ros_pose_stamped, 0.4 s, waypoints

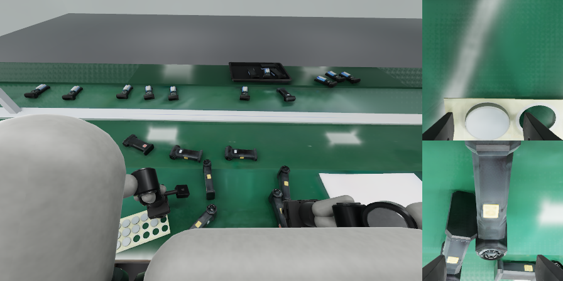R 268 -195 129, 43 1 -90, -3 100 0, 53. L 318 235 14, -1 0 -100, -94 -34 1, 42. Base. Camera 67 62 649, 69 -1 -72, -1 -100 1
right_pose: {position: {x: 0.2682, y: -0.1945, z: 0.1293}, orientation: {x: -0.017, y: 0.976, z: 0.003, w: 0.219}}
right_gripper: {position: 0.0534}
left_pose: {position: {x: 0.3185, y: 0.2352, z: 0.0143}, orientation: {x: 0.817, y: -0.576, z: -0.006, w: 0.001}}
left_gripper: {position: 0.0425}
base: {forward: 0.0000, left: 0.0000, turn_left: 0.000}

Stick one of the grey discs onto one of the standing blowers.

right_pose: {position: {x: 0.2657, y: -0.1986, z: 0.1186}, orientation: {x: -0.019, y: 0.977, z: 0.000, w: 0.215}}
right_gripper: {position: 0.0542}
left_pose: {position: {x: 0.3190, y: 0.2347, z: 0.0142}, orientation: {x: 0.817, y: -0.576, z: -0.005, w: 0.002}}
left_gripper: {position: 0.0370}
base: {forward: -0.0001, left: 0.0000, turn_left: 0.000}
